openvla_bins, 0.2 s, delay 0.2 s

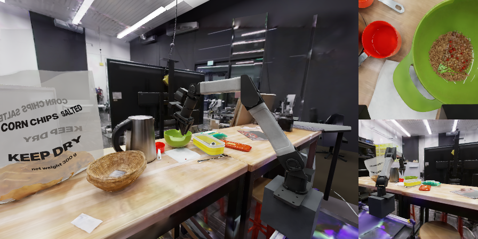R 30 76 766, -37 84 41, 55 -15 82, 23. Camera 327, 3 -99 -17

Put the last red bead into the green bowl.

131 139 115 122 126 119 74
